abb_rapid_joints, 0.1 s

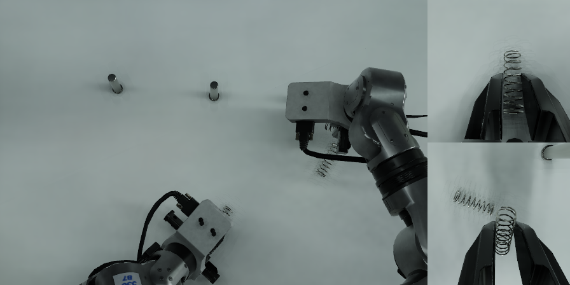R joints -70 -47 55 25 -4 30 79, 325 -178 69, -2 9 -100, 100 -7 -3, 15. L joints -14 28 -45 -36 -45 58 40, 191 -14 10, 54 -44 -71, -63 -77 0, 15. Camera 111 -13 969, 20 1 -98, 5 -100 0
T_ROB_R: MoveAbsJ [-69.9,-47.4,55.3,24.5,-3.8,29.8,78.8], vmax, fine, tool0;
T_ROB_R: g_MoveTo 15.1;
T_ROB_L: MoveAbsJ [-14.3,28.1,-45.3,-35.7,-45.3,58.4,40.5], vmax, fine, tool0;
T_ROB_L: g_MoveTo 15.3;

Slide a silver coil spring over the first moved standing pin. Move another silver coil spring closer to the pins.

T_ROB_R: MoveAbsJ [-74.5,-44.2,51.1,31.6,1.2,35.9,77.8], vmax, fine, tool0;
T_ROB_R: g_MoveTo 8.2;
T_ROB_L: g_MoveTo 8.9;
